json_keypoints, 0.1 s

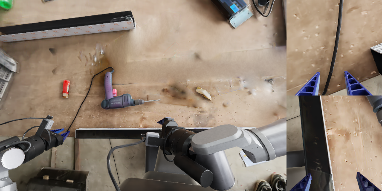R 193 48 100, 4 57 -82, 100 -8 -1, 63. L 156 552 34, 25 -8 -96, -31 -95 0, 36. Camera 305 4 703, 6 18 -98, 1 -98 -18
{"right": {"points": [188.1, -20.5, 197.9, 152.0, 51.7, 99.9, 234.4, 44.7, 99.4]}, "left": {"points": [126.5, 561.7, 149.3, 147.8, 525.1, 33.5, 165.1, 578.8, 33.5]}}

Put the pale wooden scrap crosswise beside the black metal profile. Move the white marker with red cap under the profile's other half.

{"right": {"points": [188.1, -20.4, 198.0, 152.2, 51.8, 100.1, 234.3, 44.9, 99.6]}, "left": {"points": [129.4, 559.8, 163.0, 153.1, 520.3, 47.0, 167.2, 588.0, 47.3]}}
